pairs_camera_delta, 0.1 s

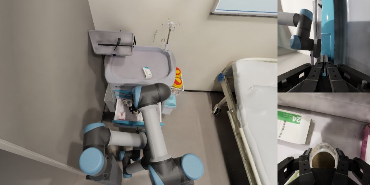R -29 203 1470, 1 75 67, -99 10 -10, 48. L -10 335 1362, 5 -100 -1, 0 -1 100, 1. Camera 1008, 3 -57 -82

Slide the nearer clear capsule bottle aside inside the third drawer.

R: position x=+5 y=+1 z=+4 rotation rx=-0.2 ry=+0.1 rz=+0.0 grip=-40 | L: rotation rx=+0.0 ry=-0.1 rz=+0.0 grip=-1
